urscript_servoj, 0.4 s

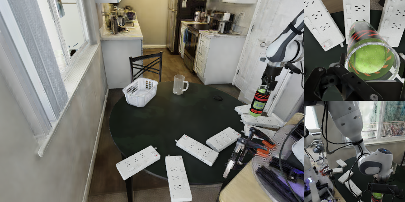R joints -66 33 12 -128 -21 159 -75, 330 -418 246, -1 -1 -100, -63 78 0, 75. Camera 56 644 738, 66 -51 -55, -60 -80 1
servoj([-1.1592, 0.5728, 0.2167, -2.2296, -0.3596, 2.7787, -1.3015])
rq_move(36)

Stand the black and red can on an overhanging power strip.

servoj([-1.1897, 0.5426, 0.2232, -2.2851, -0.3853, 2.8168, -1.3508])
rq_move(151)
